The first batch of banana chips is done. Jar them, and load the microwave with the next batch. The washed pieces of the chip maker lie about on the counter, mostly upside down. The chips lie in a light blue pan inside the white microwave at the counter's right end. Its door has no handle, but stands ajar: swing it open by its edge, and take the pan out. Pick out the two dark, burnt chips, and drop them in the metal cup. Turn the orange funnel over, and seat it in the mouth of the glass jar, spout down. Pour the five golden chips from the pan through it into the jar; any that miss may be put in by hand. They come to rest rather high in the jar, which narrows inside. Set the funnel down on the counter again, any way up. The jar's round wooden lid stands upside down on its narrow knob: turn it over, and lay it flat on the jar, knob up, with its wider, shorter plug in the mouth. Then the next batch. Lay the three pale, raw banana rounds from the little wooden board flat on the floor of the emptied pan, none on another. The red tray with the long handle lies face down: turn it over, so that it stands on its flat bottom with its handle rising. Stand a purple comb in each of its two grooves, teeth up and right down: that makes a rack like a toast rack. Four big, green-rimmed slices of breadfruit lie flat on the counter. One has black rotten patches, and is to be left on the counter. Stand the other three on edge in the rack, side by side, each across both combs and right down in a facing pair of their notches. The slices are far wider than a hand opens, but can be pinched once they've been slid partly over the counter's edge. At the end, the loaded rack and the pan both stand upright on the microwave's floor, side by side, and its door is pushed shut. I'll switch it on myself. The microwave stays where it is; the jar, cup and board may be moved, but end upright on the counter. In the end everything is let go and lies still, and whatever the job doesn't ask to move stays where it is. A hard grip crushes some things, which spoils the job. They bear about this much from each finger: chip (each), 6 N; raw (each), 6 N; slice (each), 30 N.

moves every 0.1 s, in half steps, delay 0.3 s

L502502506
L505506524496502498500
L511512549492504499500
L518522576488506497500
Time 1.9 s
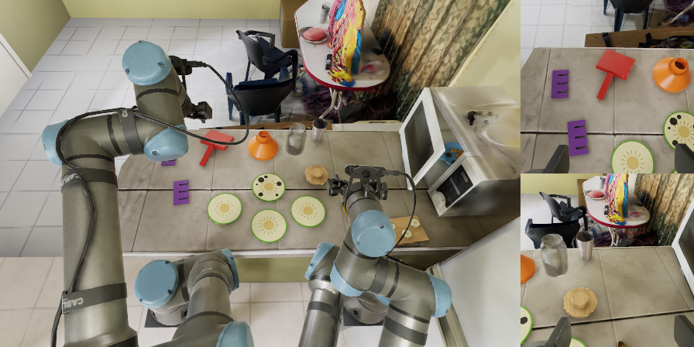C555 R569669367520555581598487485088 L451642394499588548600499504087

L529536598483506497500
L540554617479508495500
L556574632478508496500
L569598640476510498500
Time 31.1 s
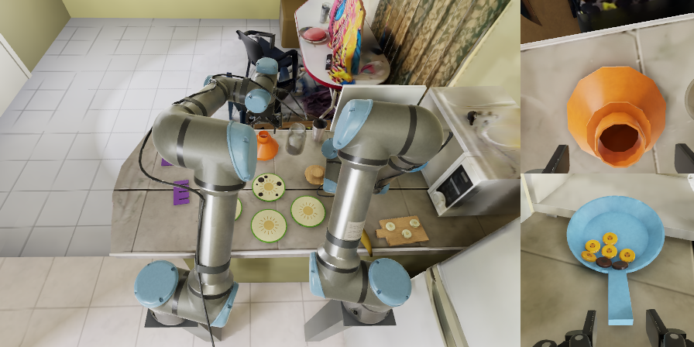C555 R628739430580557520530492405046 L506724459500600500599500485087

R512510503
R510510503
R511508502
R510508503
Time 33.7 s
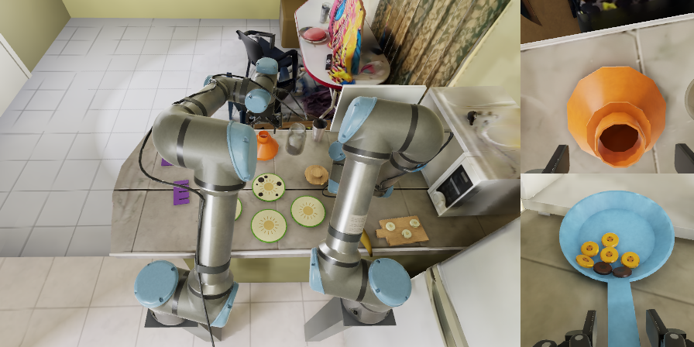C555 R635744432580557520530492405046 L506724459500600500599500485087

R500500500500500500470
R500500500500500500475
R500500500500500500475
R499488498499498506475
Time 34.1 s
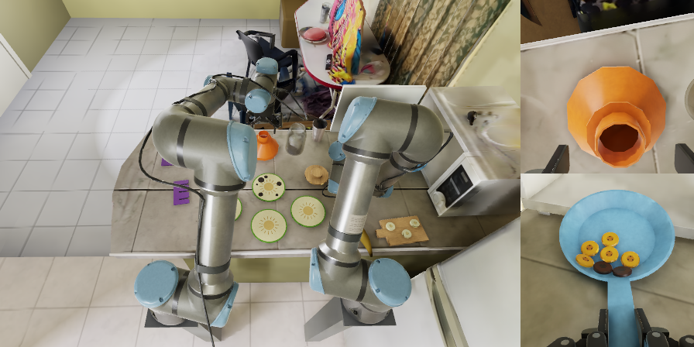C555 R635745432580557520530492405025 L506724459500600500599500485087

R496478495500496510490
R495468494498496514490
R495466494499496513490
R495464494499494513490
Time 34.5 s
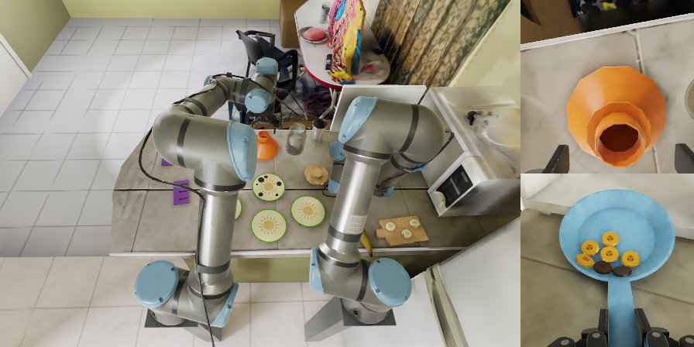C555 R635744432579557520530492405025 L506724459500600500599500485087

R495470494500494510490
R498484497499498506490
R500494500
hold
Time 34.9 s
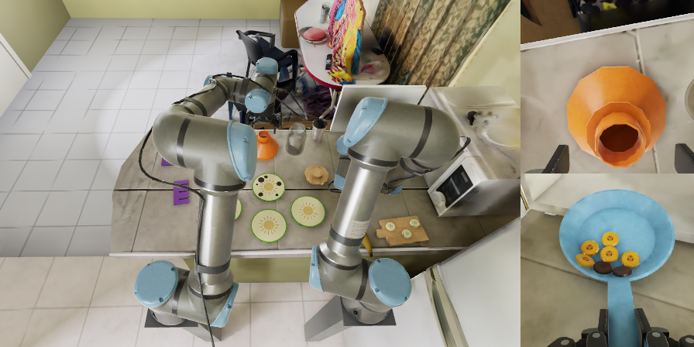C555 R634738431573565523535494406025 L506724459500600500599500485087

hold
hold
R476498500501498504490
R417498498499494513490
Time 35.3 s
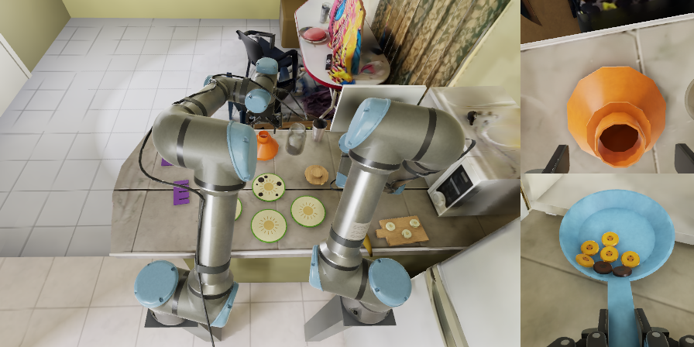C555 R634737430572566523535494406025 L506724459500600500599500485087

R349500488499490523490
R310500472497488527490
R319500458499490526490
R372500462497494517490
R440500479499498508490
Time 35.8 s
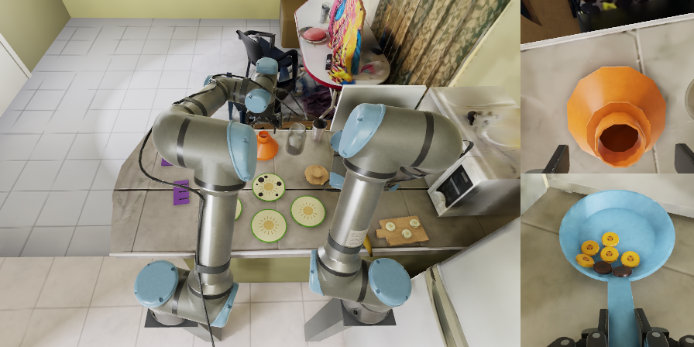C555 R617737429564572525539497408025 L506724459500600500599500485087

R484500494
hold
hold
hold
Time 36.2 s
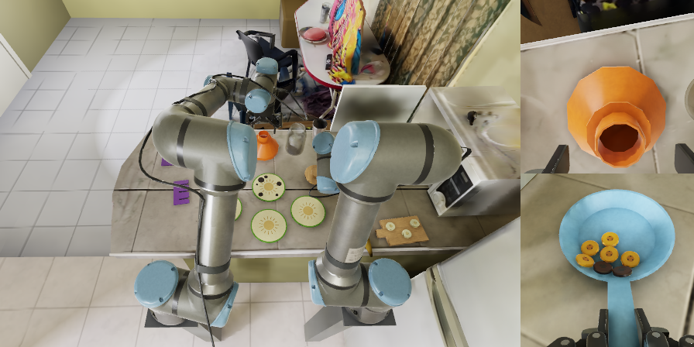C555 R596737424556579526542500409025 L506724459500600500599500485087

R503488500497500507490
R506478501496500515490
R510468503497500520490
R510470503496500518490
R511470505496500518490
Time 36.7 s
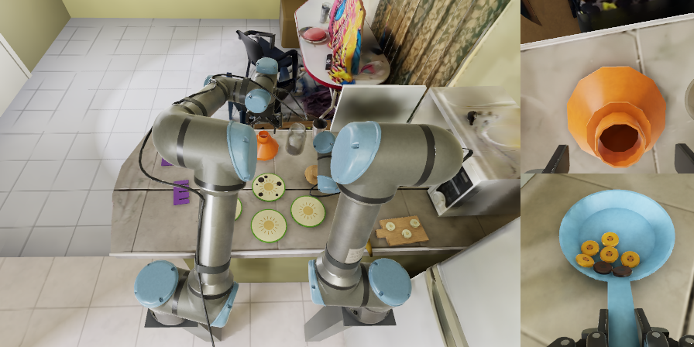C555 R596736424554580525542500409025 L506724459500600500599500485087

R511470505496500518490
R511472505496500518490
R512474503494500516490
R512474503496500518490
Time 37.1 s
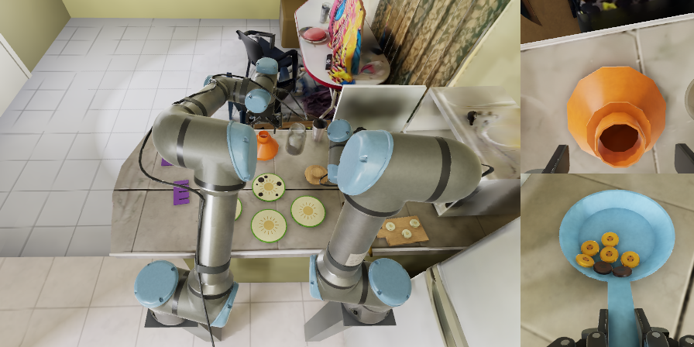C555 R598731424544587523542502409025 L506724459500600500599500485087

R512474503497500517490
R512474503497500517490
R510484503497500510490
R504492502
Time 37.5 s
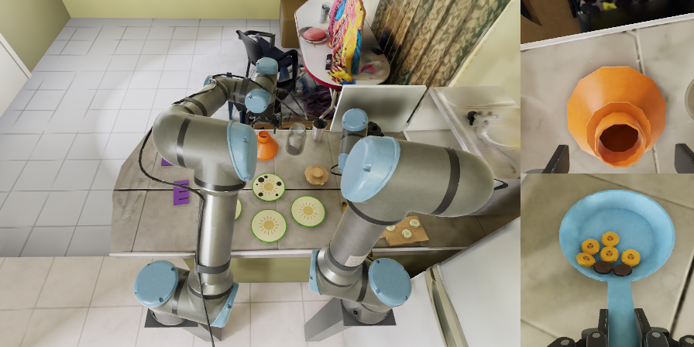C555 R600726425534592520542504409025 L506724459500600500599500485087

hold
hold
hold
hold
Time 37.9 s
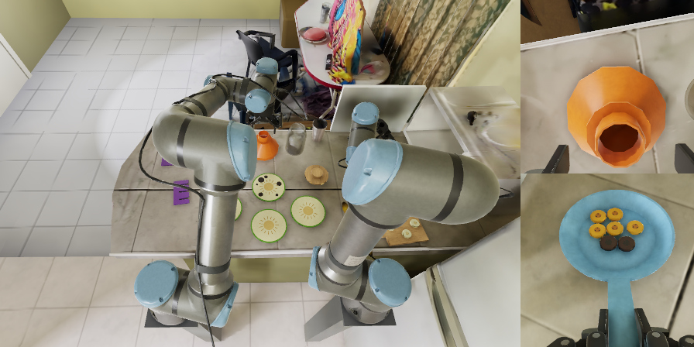C555 R601723425528594519541506409025 L506724459500600500599500485087

hold
R496510498503500493490
R490520497505500486490
R486530495506500481490
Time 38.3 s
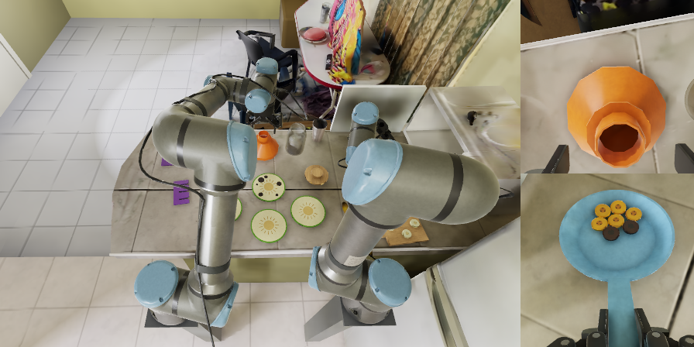C555 R601723425528594519541506409025 L506724459500600500599500485087

R489526498504500485490
R490524497502500486490
R493522497502500486490
R492524496504500485490
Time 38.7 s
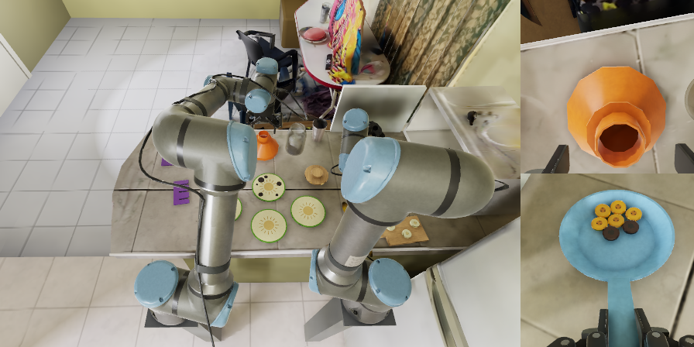C555 R600726425535591521542505409025 L506724459500600500599500485087

R493522497503500488490
R492520496502500489490
R495514496501500492490
R496514498503500493490
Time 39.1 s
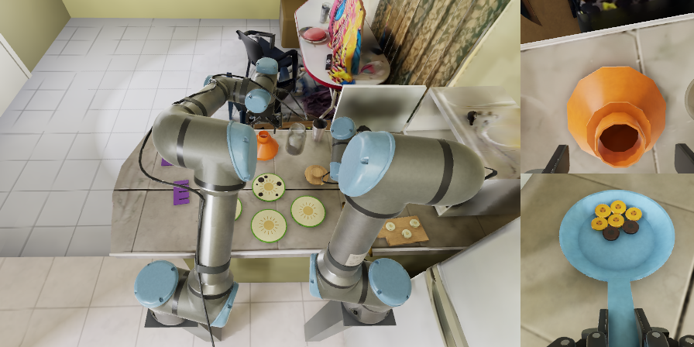C555 R598731424544587523542503409025 L506724459500600500599500485087

R499512498503500493490
R499514498
R498512497501500494490
R497512500
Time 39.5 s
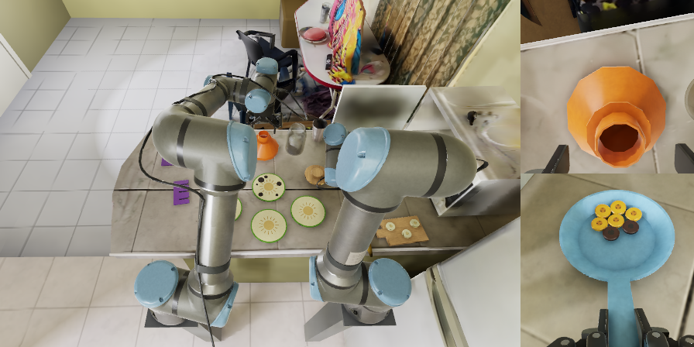C555 R597733424549584524542502409025 L506724459500600500599500485087

R496512498502500496490
R499510498
R499508498500500497490
R499508498500500497490
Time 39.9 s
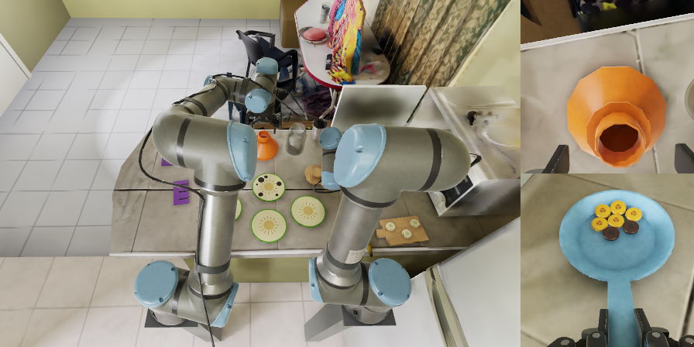C555 R597735424551582525542501409025 L506724459500600500599500485087

R499508498
R499506498500500497490
R499506498
R499506498500500497490
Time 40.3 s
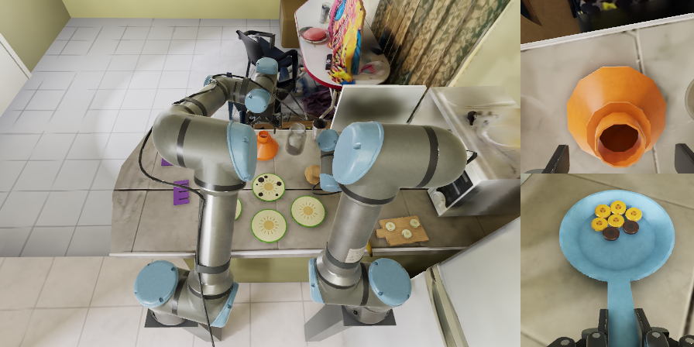C555 R597737424553581525542501409025 L506724459500600500599500485087

R500506500
R500506500500500497490
R499506498
R499506498500500497490
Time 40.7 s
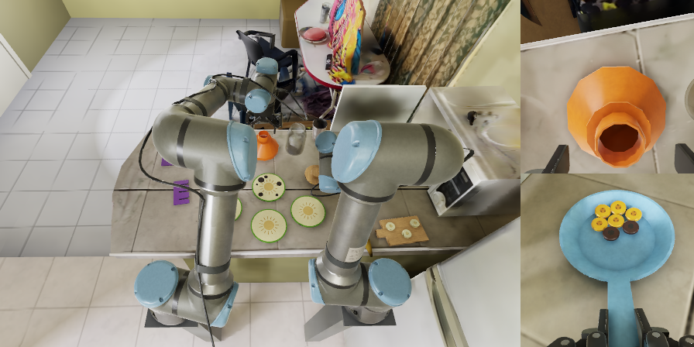C555 R596738424554580526542501409025 L506724459500600500599500485087

R500504500
R499506498500500497490
R499506498
R499504498
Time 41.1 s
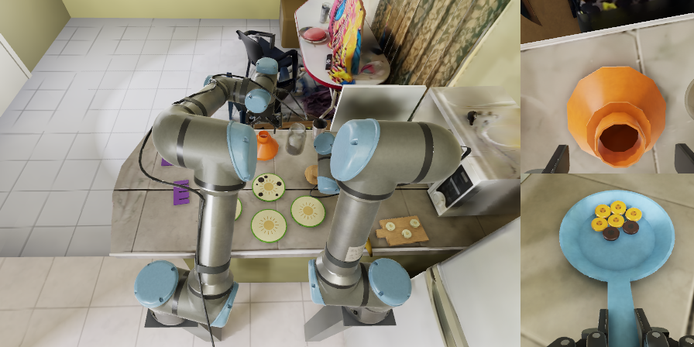C555 R596739424555580526542500409025 L506724459500600500599500485087

hold
hold
hold
R500500500502500499521
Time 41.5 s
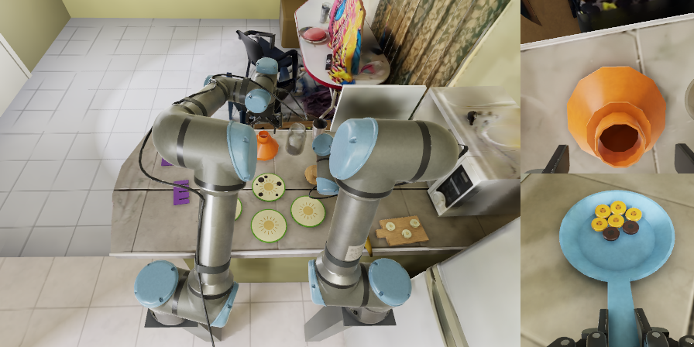C555 R596740424556579526542500409025 L506724459500600500599500485087

R500500500502500499521
R500488500500500500521
R500476500498500501514
R500466500
R501464502
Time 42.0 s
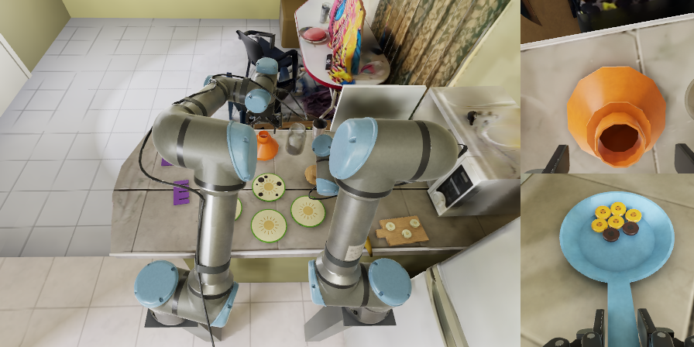C555 R596739424556579526542500409038 L506724459500600500599500485087

R501474502
R501486504
hold
hold
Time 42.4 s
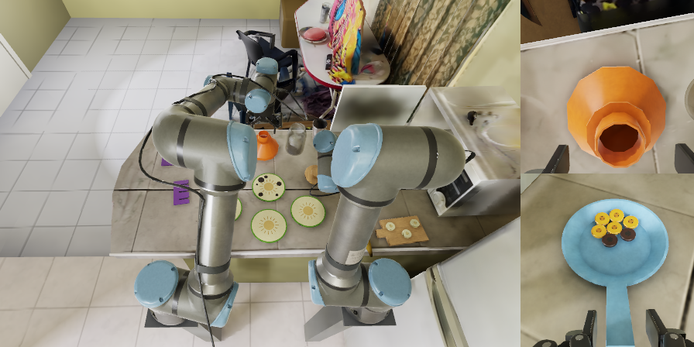C555 R596734423556579526542500409046 L506724459500600500599500485087

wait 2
R510504507494498505500
R530514518480496517500
R550518525469494529500
R545512522474494529500
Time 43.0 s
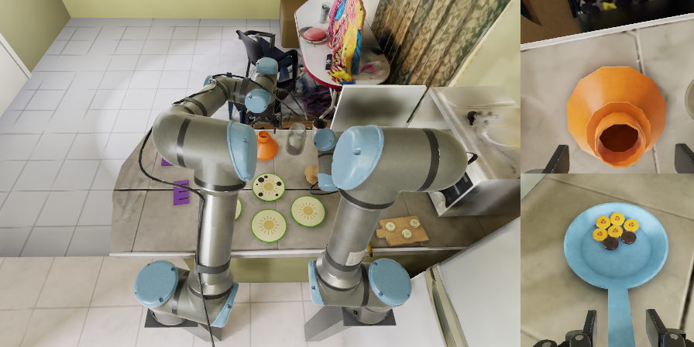C555 R596733424555579526542500409046 L506724459500600500599500485087

R525504511487496517500
R507500503
hold
hold
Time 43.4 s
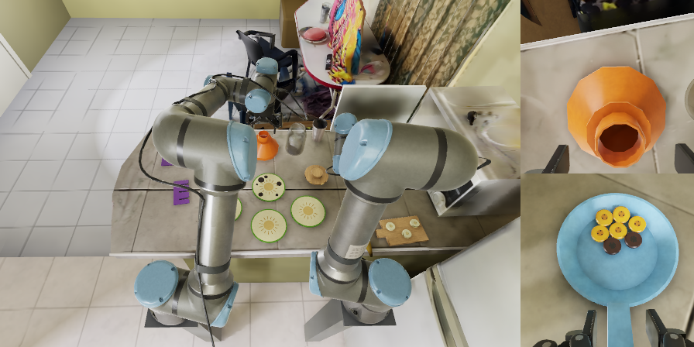C555 R603736427542590514546493412046 L506724459500600500599500485087

hold
R509506506496500505500
R528520519486498522500
R555534535476496545500
R574532541474494560500
R575520535482496560500
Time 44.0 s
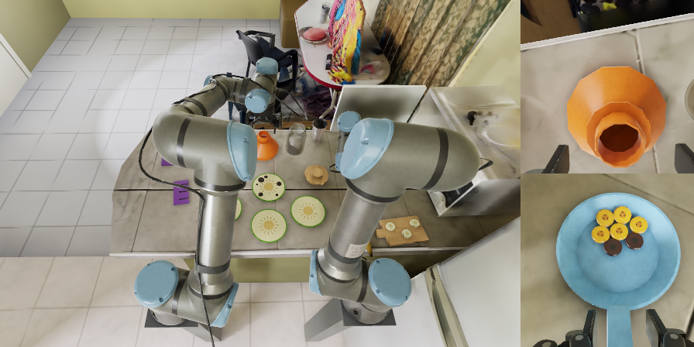C555 R605737428539591513547492412046 L506724459500600500599500485087

R554508523492498543500
R525504511498500521500
R507502503
hold
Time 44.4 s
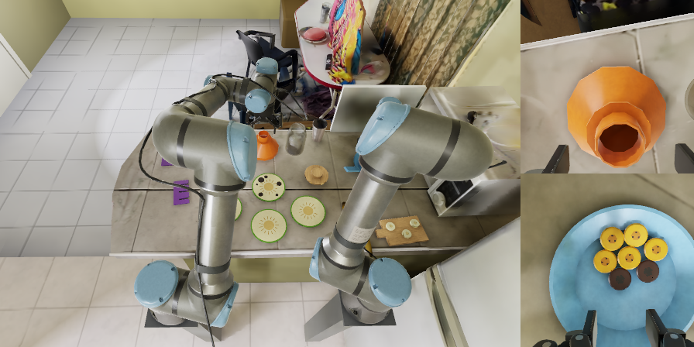C555 R617741435506600501551498414046 L506724459500600500599500485087

hold
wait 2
R499508498500500500482
R499512498500500500482
R500514500500500500483
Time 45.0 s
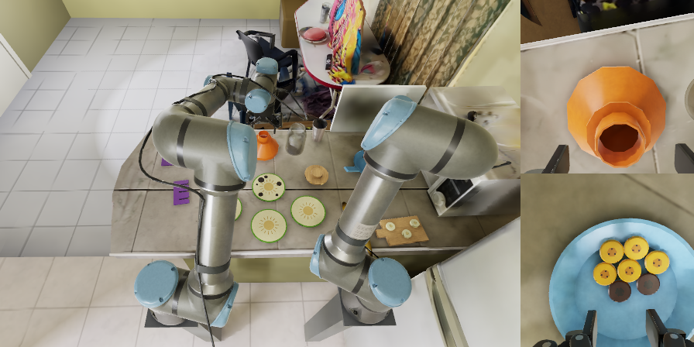C555 R619741436500600500551500414046 L506724459500600500599500485087

R500512500
R500512500
R500510500
R500510500
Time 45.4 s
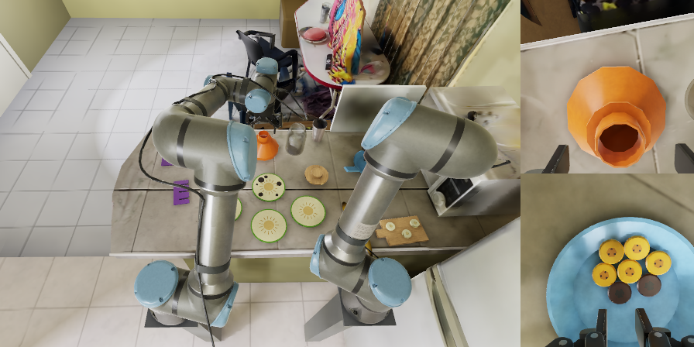C555 R619742436500600500551500414028 L506724459500600500599500485087

R500508500
R499508498
R500508500
R500508500
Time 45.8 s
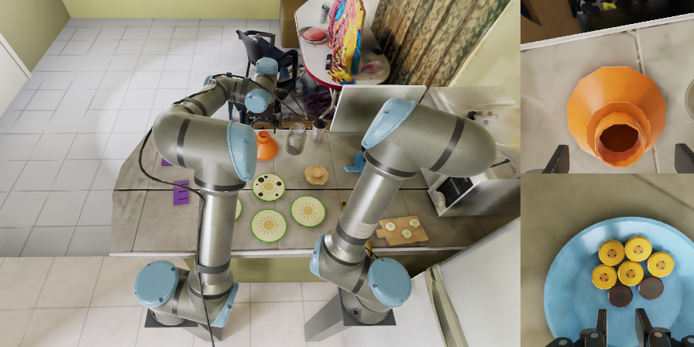C555 R619744436500600500551500414028 L506724459500600500599500485087

R500508500
R500506500
R500506500
R500506500
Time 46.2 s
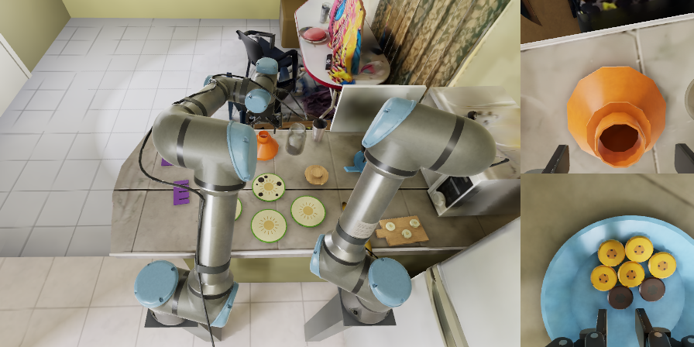C555 R619746436500600500551500414028 L506724459500600500599500485087

R500506500
R500508500
R500508500
R499508498
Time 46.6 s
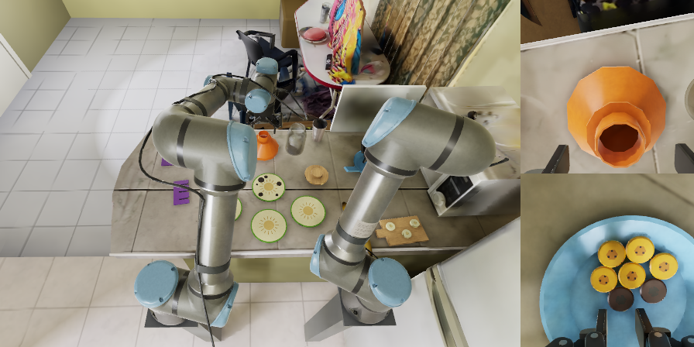C555 R619746436500600500551500414028 L506724459500600500599500485087

R499504498
hold
hold
hold
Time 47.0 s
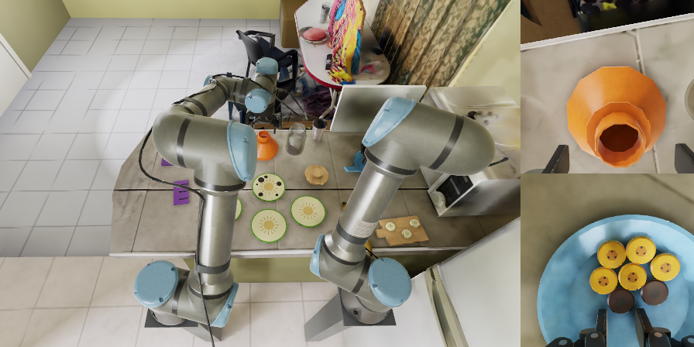C555 R619748436500600500551500414028 L506724459500600500599500485087

hold
R502500503
R505500504
R506500505
R505500504
R505500504
R507500503
R504500502
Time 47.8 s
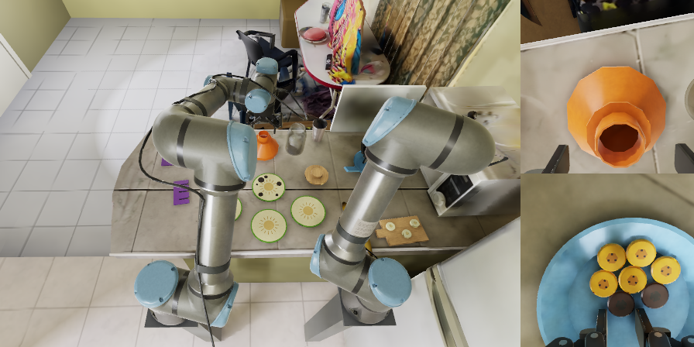C555 R619748436500600500551500414028 L506724459500600500599500485087

R504498502
R504498502
R505498504
R505500504
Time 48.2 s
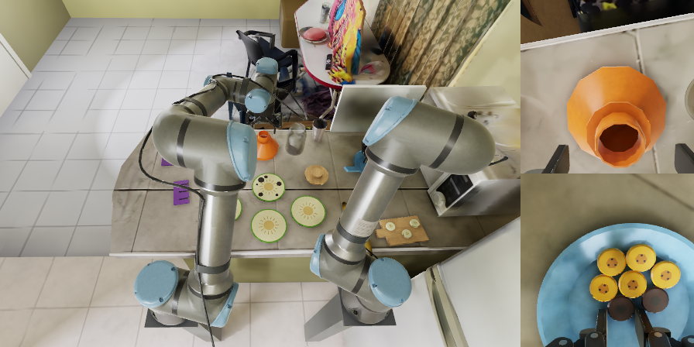C555 R620748436500600500551500414028 L506724459500600500599500485087

R505500504
R505500504
R505500504
R504500502
hold
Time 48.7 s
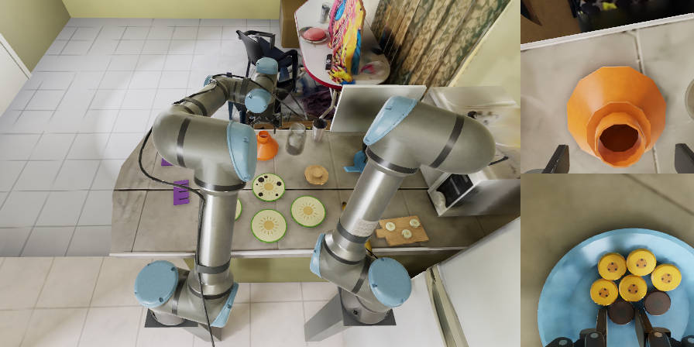C555 R621748437500600500551500414028 L506724459500600500599500485087

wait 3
R500498500500500500495
R500498500500500500495
hold
hold
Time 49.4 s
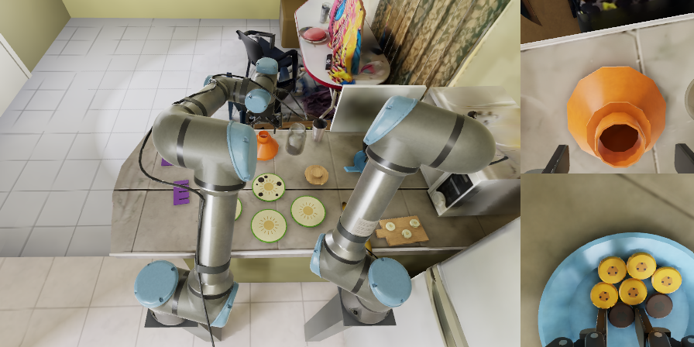C555 R622748437500600500551500414028 L506724459500600500599500485087

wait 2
R500488500
R500476500
R500466500
R500466500
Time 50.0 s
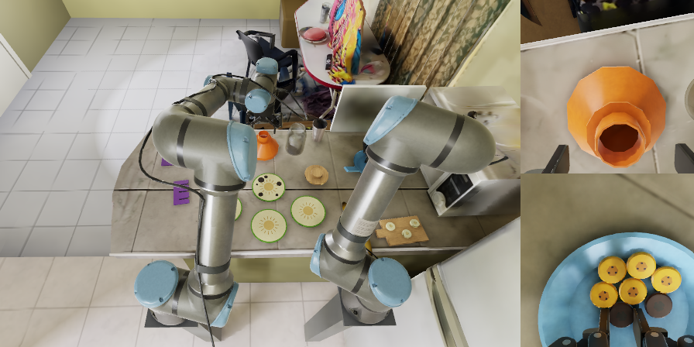C555 R622748437500600500551500414024 L506724459500600500599500485087

R500472500
R500484500
R500494500
hold
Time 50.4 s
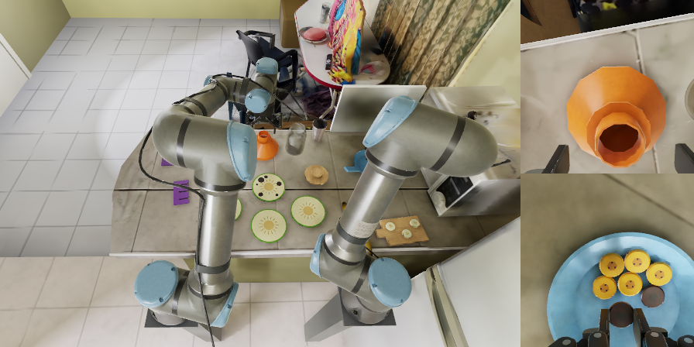C555 R622742437500600500551500414024 L506724459500600500599500485087

hold
R495490511500496500500
R480462534500484500500
R456422566500466500500
R430382587500450500500
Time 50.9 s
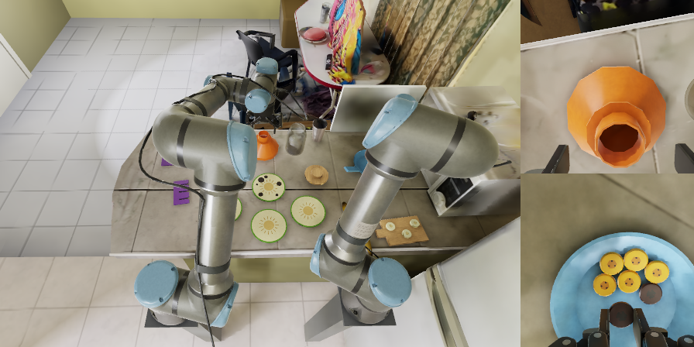C555 R622741437500600500551500414024 L506724459500600500599500485087

R406350595500440500500
R386330585499436498500
R376326567499438498500
R381340546500444500500
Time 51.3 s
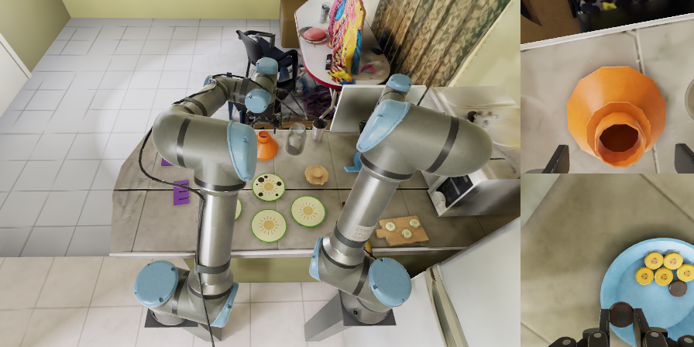C555 R613725449500600500569500428024 L506724459500600500599500485087

R401370527500454500500
R432416512500470500500
R468462503500486500500
R493492500
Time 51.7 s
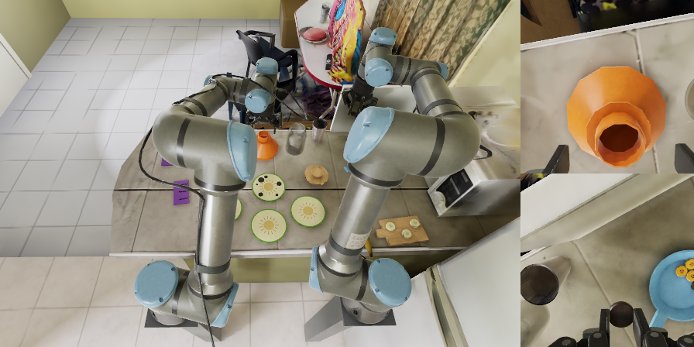C555 R592695461500600500591500459024 L506724459500600500599500485087

R500500500
hold
hold
hold
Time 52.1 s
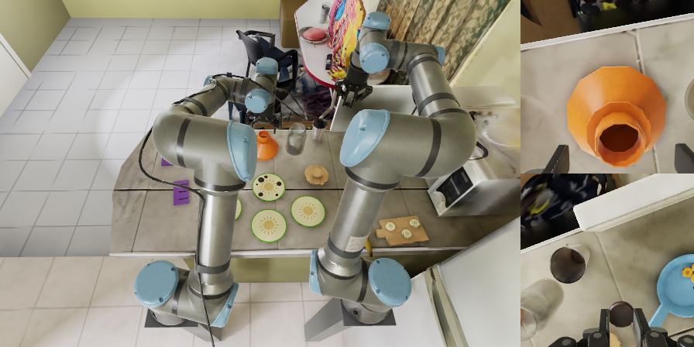C555 R586687462500600500595500468024 L506724459500600500599500485087

R480540520500488500500
R432630559500460500500
R384716581500436500500
R388706563500440500500
R438614527499470498500
R484534504497492500500
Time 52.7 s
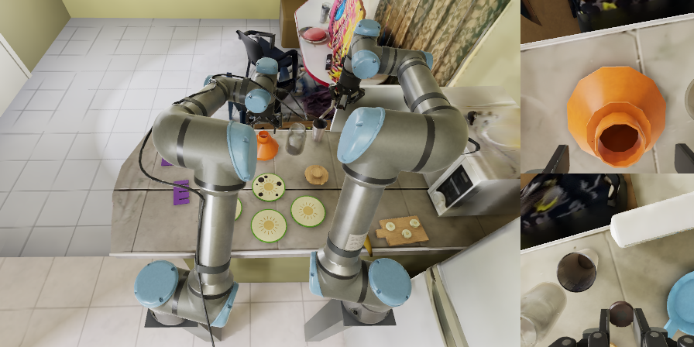C555 R579700469500600501598500482024 L506724459500600500599500485087

R500504500
hold
hold
R500504500
